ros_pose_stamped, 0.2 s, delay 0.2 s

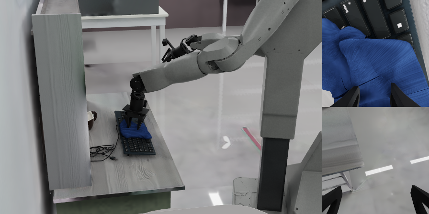R 605 -292 162, 80 -7 -60, 2 -99 15, 89. L 635 313 43, 13 3 -99, -99 9 -12, 37. Base. Camera 218 2106 879, 15 -92 -37, -99 -16 0
right_pose: {position: {x: 0.6052, y: -0.2921, z: 0.1620}, orientation: {x: 0.894, y: 0.042, z: 0.442, w: 0.063}}
right_gripper: {position: 0.0894}
left_pose: {position: {x: 0.6348, y: 0.3135, z: 0.0432}, orientation: {x: -0.672, y: 0.737, z: -0.032, w: 0.058}}
left_gripper: {position: 0.0374}
base: {forward: 0.0000, left: 0.0000, turn_left: 0.000}

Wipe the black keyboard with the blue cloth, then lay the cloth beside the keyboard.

right_pose: {position: {x: 0.6053, y: -0.2921, z: 0.1621}, orientation: {x: 0.894, y: 0.041, z: 0.442, w: 0.063}}
left_pose: {position: {x: 0.6199, y: 0.3560, z: 0.0435}, orientation: {x: -0.669, y: 0.741, z: -0.029, w: 0.060}}
left_gripper: {position: 0.0316}
